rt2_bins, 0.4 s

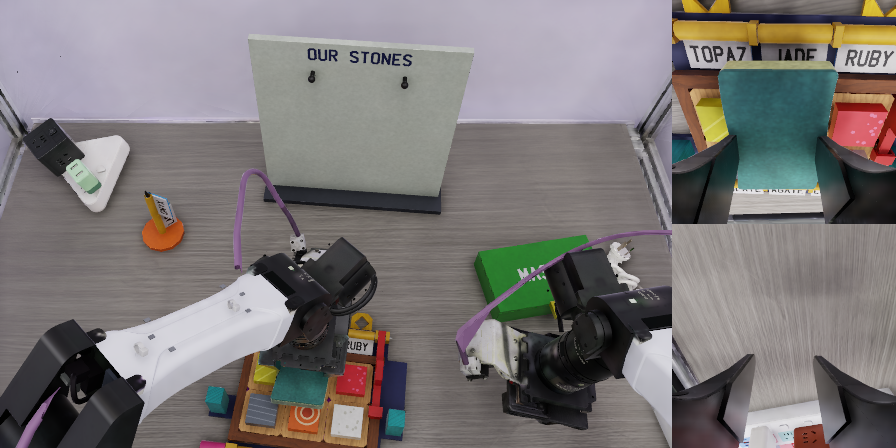R 218 -259 105, 4 27 -96, 99 -13 0, 47. L 283 40 51, 25 0 -97, -12 -99 -3, 55. Camera -11 2 861, 54 -1 -84, -1 -100 1

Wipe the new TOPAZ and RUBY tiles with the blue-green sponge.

0 128 128 128 128 128 128 115 113 159 127 128 128 127 214
